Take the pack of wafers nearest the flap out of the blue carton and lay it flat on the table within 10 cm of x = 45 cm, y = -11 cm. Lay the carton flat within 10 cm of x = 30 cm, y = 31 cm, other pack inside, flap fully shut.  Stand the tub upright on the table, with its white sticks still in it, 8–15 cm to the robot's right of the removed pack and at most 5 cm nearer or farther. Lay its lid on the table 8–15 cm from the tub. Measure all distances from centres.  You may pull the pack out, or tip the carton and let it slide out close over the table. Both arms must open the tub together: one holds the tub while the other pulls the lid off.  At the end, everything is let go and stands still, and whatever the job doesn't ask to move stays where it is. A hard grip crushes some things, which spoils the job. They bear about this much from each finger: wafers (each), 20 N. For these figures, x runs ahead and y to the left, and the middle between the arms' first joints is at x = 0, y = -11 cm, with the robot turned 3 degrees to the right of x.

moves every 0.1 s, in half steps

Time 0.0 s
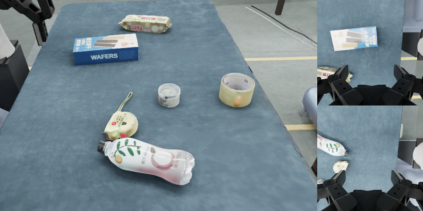C541 R442556349498600499400498492085e325471341 L436556473499600501400499495085e319470467

R505510518504500500460 L502506502496494504460
R507518537506500500460 L504512504494488506460
R517544590514498501460 L509532509483470513460
R525570636522498504460 L513550513472456522460
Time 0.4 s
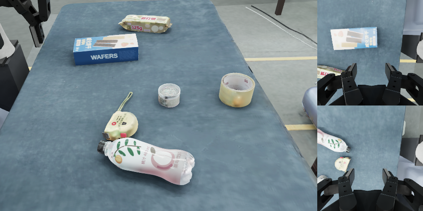C541 R443557355500600503400500491047e327470340 L436557473498600498401498488049e321469467

R530596673526498506460 L519568518466444529460
R535612689527498508460 L526576522461438535460
R537618694527498510474 L532580523459436537471
R539618692529498512488 L536578523459434537486
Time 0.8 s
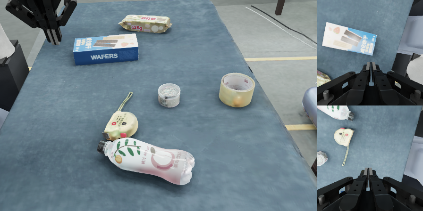C541 R448570382500598518401502488001e341465340 L438566476489597477410481461003e334465468

R539616692529498512500 L536578523459434537500
R545610692529498510500 L534576523459434537500
R549608692527496508500 L532574523459434537500
R551610693527494508499 L530572522459434537500
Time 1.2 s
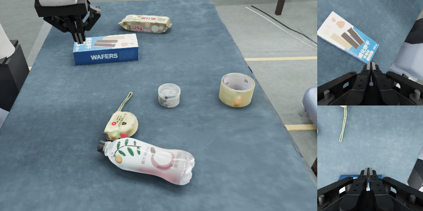C541 R452582407497595532401501488001e361462346 L441576479486589456429460442002e350462472

R548614680525494508499 L532572523459434537499
R547616670524494506499 L532572523459436537499
R539620640518496505499 L532572525459436537499
R531620617512498503499 L532574525459436537499
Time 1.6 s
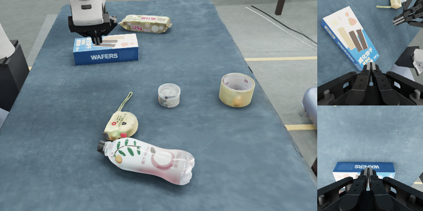C541 R457598433494590544401500485001e385467361 L445587482493574433462436433002e368464478

R519616588508500503499 L532576527459436535499
R513612567 L532576527461438535499
R508590549 L530578522465444531499
R507570537 L529580516468452528499
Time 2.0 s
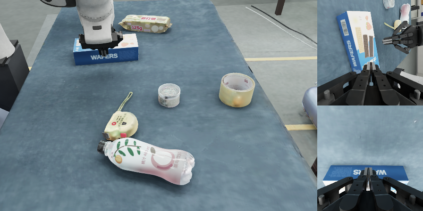C541 R457613442492589545401499484001e397474370 L448597485506560421494421439002e383469484

R506544527 L525584508474464520499
R507524519 L522590500481474515499
R505514514 L521590494487486509499
R505510512 L519590489492494505499
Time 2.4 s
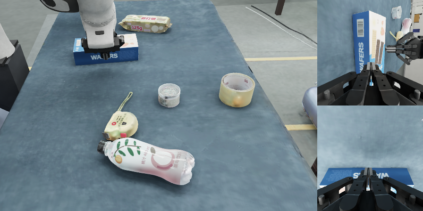C541 R458616444492589546401499484001e400477372 L450607485512555417507416446002e393475488

R503510510 L519576491
R501512510 L516562495
R501512508 L514542499
R502512506 L512526503
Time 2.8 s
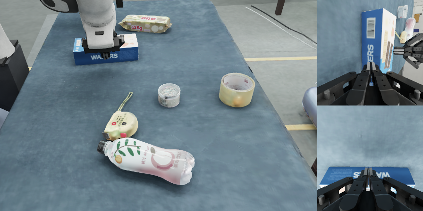C541 R458616444493588546401500485001e400477372 L451616483511553416509415447002e400480490

R502508504 L512516503
R502504502 L510512503
L508512503
L504512502
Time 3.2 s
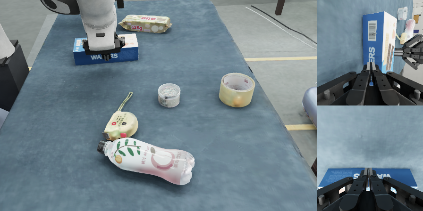C541 R458617445493588546401500485001e401478373 L452617483512553416508415448002e401481491

L502510500
L500506500
hold
hold
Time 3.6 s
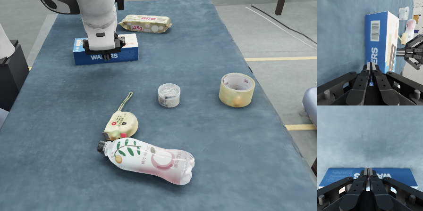C541 R458617445493588546401500485001e401478373 L452618483512553416508415448002e402482491

hold
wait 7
R500498500 L504496470
R500498502 L511496441
L509496435
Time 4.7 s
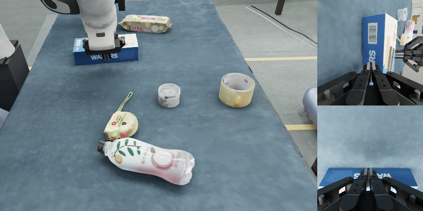C541 R458617445493588546401500485001e401478373 L454618480513552415508414449002e403482491

L503496438
L496494454
L493492463
L490490475
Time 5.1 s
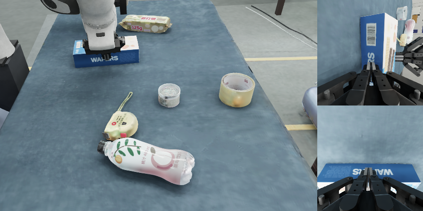C541 R458617445493588546401500485001e401478373 L455619475513552416507415449002e403482489

L490490477
L490490479
L490490479
L490490479
L490490479
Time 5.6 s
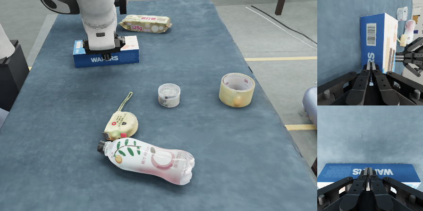C541 R458617445493588546401500485001e401478373 L455619475513553416508415448002e403481488

L490490479
L490490479
R498496502 L491490481
R498496504 L493490481
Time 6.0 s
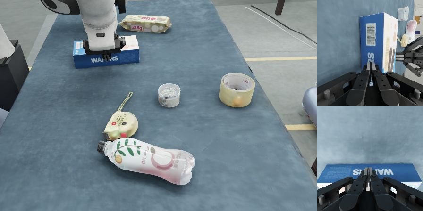C541 R459617445493588546401500485001e401478373 L455619474514554417508416447002e402480488

R498496506 L493492483
R498496506 L495494484
R498496506 L495494486
R498496506 L495494486
R498496506 L495494486
R498496506 L495494486
R498496506 L495494486
R498496506 L495494486
R498496506 L495494486
R498496506 L495494486
R498496506 L495494486
R498496506 L496494478
R498496506 L496494472
R498496506 L496490470
R497496508 L496484470
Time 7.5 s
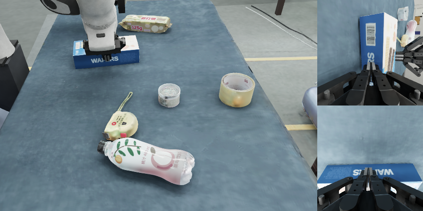C541 R459618444493588546401500485001e401478373 L455618474514554417508416446002e401480487

R495496510 L497470468500504502499
R495496510 L495456467504504502499
R495498512 L493440463512504503499
R495498514 L493428461516504505499
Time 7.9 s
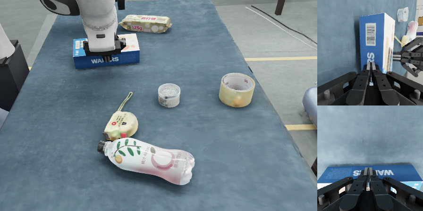C541 R459618443494589546401500486001e401478373 L455615472515558420510419443002e396476484

R493502517 L490424455522506506499
R492504521 L488426453526506506499
R492508523 L490438451530506506499
R494510524 L490450449531506509499
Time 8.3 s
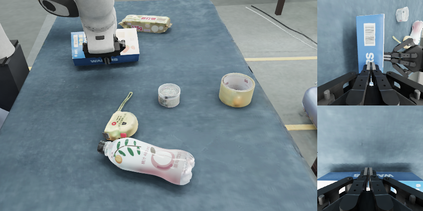C541 R459619442494589545401500486001e401478372 L456606468514567428511426433002e384468478

R496512520 L492466447529506508499
R499512518 L494480449527506508499
R504508500 L494492455523506508499
R509504483 L495498463519506508499
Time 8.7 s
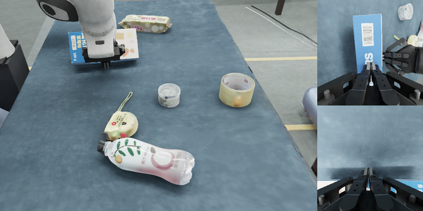C541 R459622439493590544401500485001e403479372 L456601461512578439512438423002e373464473

R513496463506498500499 L497498464515506507499
R512488447 L501496466515506507499
R512466423 L504492472519504508499
R508446400 L502490474521504508499
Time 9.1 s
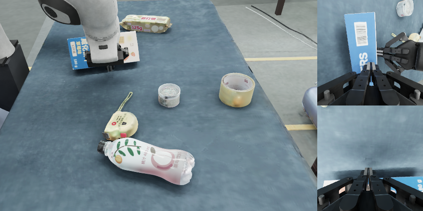C541 R462620433494589546401501486001e402477369 L456599453509582444513443419002e370464471

R505416382 L502482476526502506499
R500394374 L506472476528502504499
R493384381 L512458481532500503499
R487382391 L515450485534500503499
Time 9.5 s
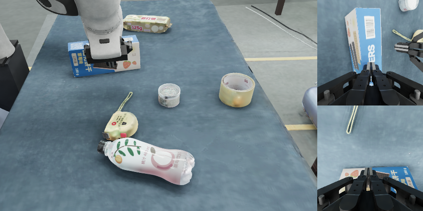C541 R466606419494588548401502485001e393470360 L455597446505589455514455412002e365463468

R475408390 L520462498534498503499
R465436383496500504499 L523480512536498501499
R454452352494500506499 L530498522544498503540
R448456323494500506499 L536512527552498506540
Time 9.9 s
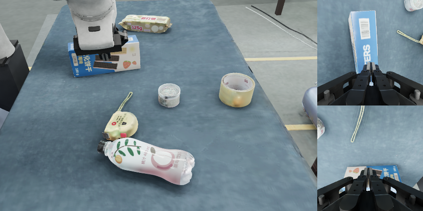C541 R466594406495587548401503485001e382465352 L456593444504595470515470406002e361462467

R445450305494498506499 L544516526552498506540
R444442299 L556520525548496506540
R446446323 L568526525534498505540
R448454349 L576534526522498506540
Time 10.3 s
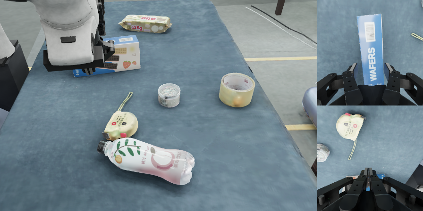C541 R461585376494588548401501486001e368462344 L458594445502600496516496401057e363463465

R455474404 L574536526511498507534
R464492447 L570536528507498507523
R470506476496496502499 L558530525506498504510
R473512484496494504499 L548522524506498504500
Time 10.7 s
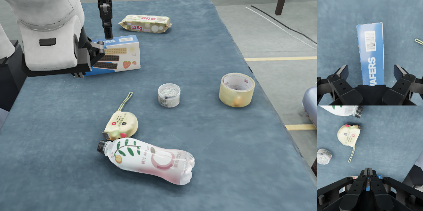C541 R459581369495587548401502487001e361462342 L462597445501600498516498401085e370464465

R477512484496494504499 L542516523
R481508486496496504499 L538512523
R489502489 L536510523
R495498492 L536510525
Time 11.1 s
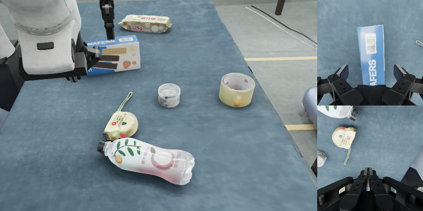C541 R456583368492588546401500484001e361462342 L464598446501600499517499401085e372464465

R498496494 L532512521
R500496496 L523512512
L514510503
L504504498
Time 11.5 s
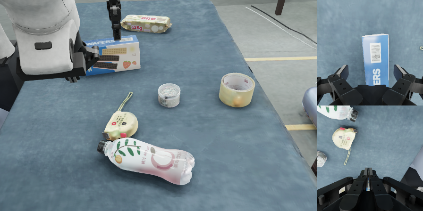C541 R456583367493588546401500484001e361462342 L467600448499600500517500401085e376465465

L498498496
L496494498
L494492500
L494492500
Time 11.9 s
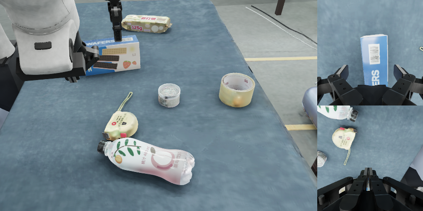C541 R456583367493588546401500484001e361462342 L468600448499600500517501401085e377465465

L494492502
L494492502
L494492502
L494492502
L494492502
L494494502
L494498502
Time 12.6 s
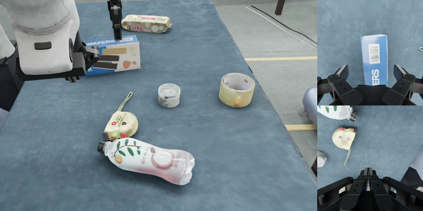C541 R456583367493588546401500485001e361462342 L468599448499600501517501401085e376465465

L494500502
L494502500
hold
hold
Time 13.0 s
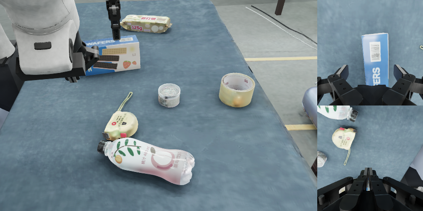C541 R456583367493588546401500485001e361462342 L467599448499600501517501401085e376465465

hold
hold
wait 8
R489494507500494498499 L497506490498492500500
R479486512498488498499 L494510477498486500500
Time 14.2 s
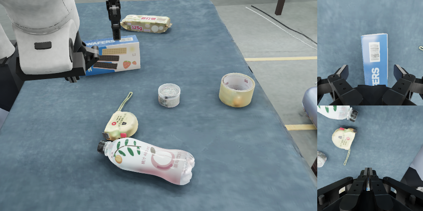C541 R456583367492589546401499484001e360462342 L467599448500600501519501402085e376465465

R452468528494474498499 L494524477498488500500
R427448540492464495499 L495536484498492500500
R426446542494466496499 L497556490
R435450537494472494499 L500572496
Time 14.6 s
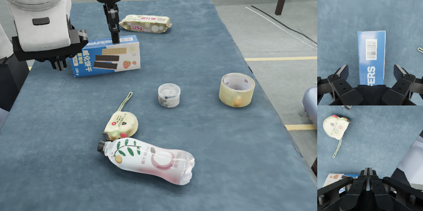C541 R448577372485590541405498468001e354462341 L466602445501600500523500403085e376465465

R454468520496484494499 L504574498
R473486508498492496499 L508568499
R484496503 L510550499
R490502501 L512534501
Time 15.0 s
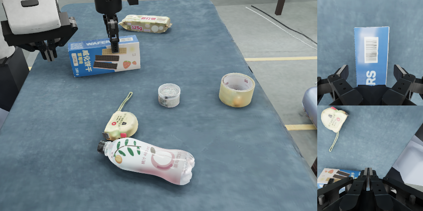C541 R444574374485591540407500464001e347463340 L465608445501600499524499403085e381467465

R492502501 L514522501
R494500502 L514516503
R496500502 L514516503
L514516501
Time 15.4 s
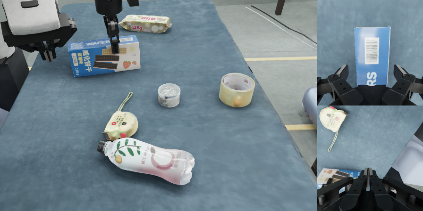C541 R444575374484591539407499463001e347463340 L465609445501600500523500403085e382467465

L512514499
L510512499
R498498496 L506506498
R500498496
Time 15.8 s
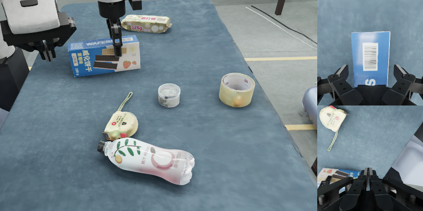C541 R444575374484591539407500463001e347463341 L466611445500600500523500403085e385468465

L498496502
L498494502
L496494502
L496494502
L496494502
L496494502
L496494502
L496494502
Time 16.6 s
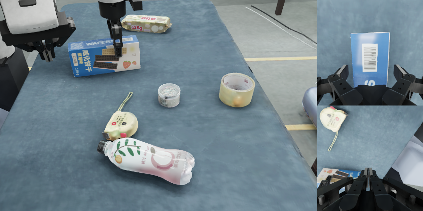C541 R444574374485591539407500463001e346463341 L467612445500600500523500403085e386469465

L496494502502500500460
L496494502502500500460
L496494502500500500460
L496494502500500500460
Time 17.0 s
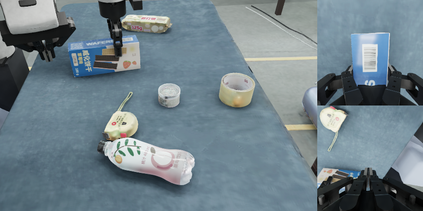C541 R444574374485591539407500463001e346463341 L467611445500600500523500403050e386469465

L494496502500500500460
L494500502500500502460
L494498502500500502460
L496498500500500500460
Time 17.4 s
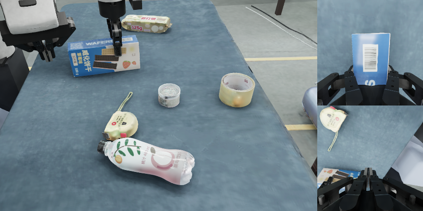C541 R444574374485591539407500463001e346463341 L467611445500600500523500403046e385468465

L496498500
hold
hold
hold
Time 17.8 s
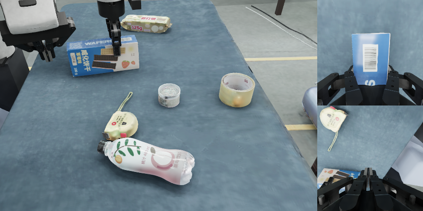C541 R444574374485591539407500463001e346463341 L466611445500600500523500403046e384468465

L502478498
L502458498
L504432496492500495490
L506414494483498489490
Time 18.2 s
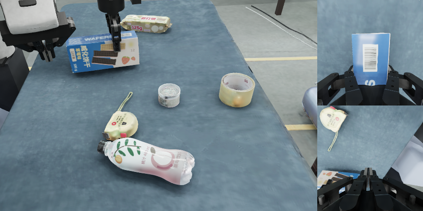C541 R444574374485591539407500463001e346463341 L467606445501600499524499403046e381467465

L509430489466496477490
L504456494468496477490
L502482498466496473490
L504498504470494474490
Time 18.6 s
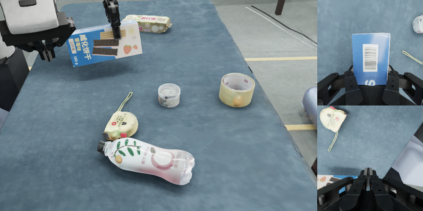C541 R444574374485591539407500463001e346463341 L468598444511598483526481405046e372464465

L510504501468494471490
L512504499468494471490
L512502495466494469490
L517498493468494469490
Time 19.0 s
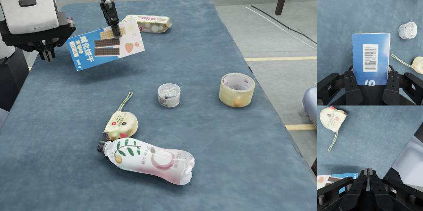C541 R444574374485591539407500463001e346463341 L468598444527589463525457413046e371464465

L518500495463492467490
L520498496468492471490
L526498496455490464490
L530498496443488457490
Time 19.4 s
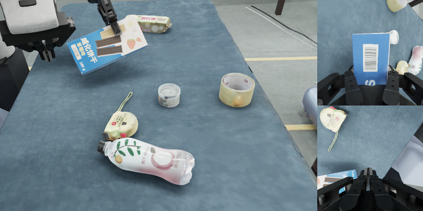C541 R444574374485591539407500463001e346463341 L469596441543573447519435426046e372464467

L532502501434486449490
L533508513432482446490
L535518517432480448490
L533524513438482449490
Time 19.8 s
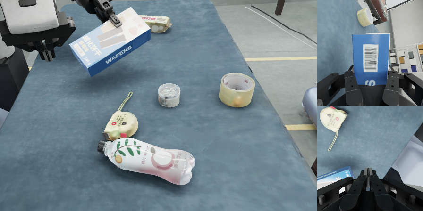C541 R444574374485591539407500463001e346463341 L471592440561538430502411454046e377465471

L531532509444482451490
L520536500470486453490
L509538491492490455490
L498528480517492457490
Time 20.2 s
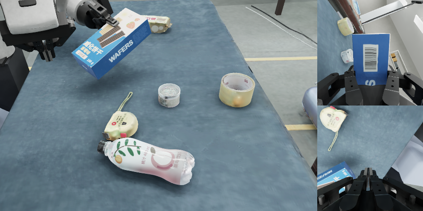C541 R444574374485591539407500463001e346463341 L471592438570503428476407473046e395474478

L490510471532494456490
L481492464540494457490
L471478458544496457490
L465468455543496459490
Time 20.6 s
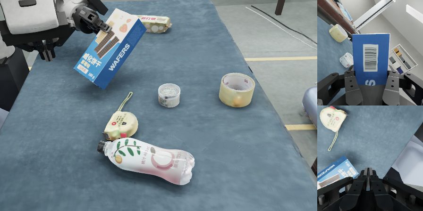C541 R444574374485591539407500463001e346463341 L467592433571500429457421456046e396474476

L461458457543496459490
L461456459541496461490
L461460461541496463490
L466470467536494471490
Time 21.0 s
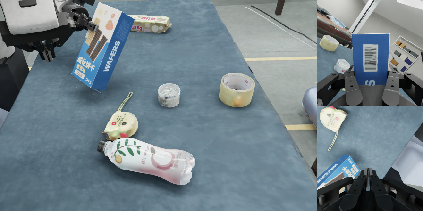C541 R444575374485591539407500463001e346463341 L462586427571499429443439444046e389470472

L474478476530494476490
L485488487521496486490
L496496496513496493490
L504502500508496499490
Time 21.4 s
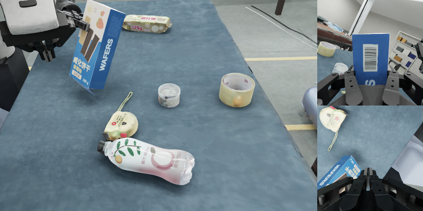C541 R443575374484591539407500463001e346463341 L458583423571500429438451438046e382467470

L508506503506496500490
L508506501506496500490
L508506501506496500490
L506504498
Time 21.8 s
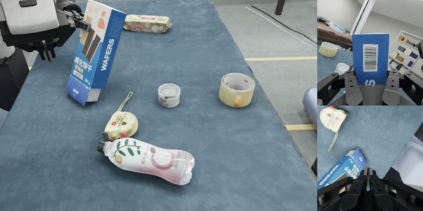C541 R444574374485591539407500463001e346463341 L458583424572500430439452437046e382467470

L504504496
L502504498
L502504500
L502504500
